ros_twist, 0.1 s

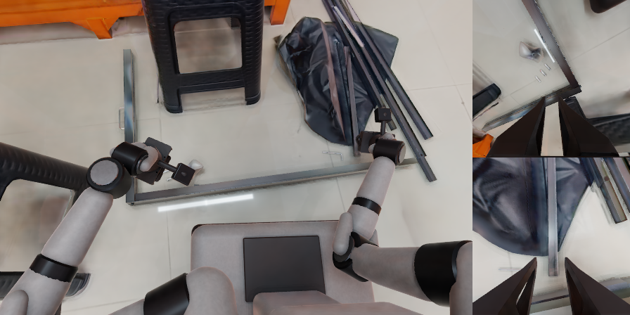R 463 -351 78, 49 -5 -87, -10 -99 0, 40. L 344 314 218, 1 0 -100, -90 44 -1, 19. Camera 148 147 929, 30 -6 -95, -5 -100 5

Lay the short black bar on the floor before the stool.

right_twist: {linear: {x: 0.039, y: -0.018, z: -0.090}, angular: {x: 0.00, y: 0.00, z: 0.00}}
right_gripper: {position: 0.040}
left_twist: {linear: {x: 0.003, y: -0.009, z: 0.000}, angular: {x: -0.05, y: 0.05, z: -0.02}}
left_gripper: {position: 0.020}
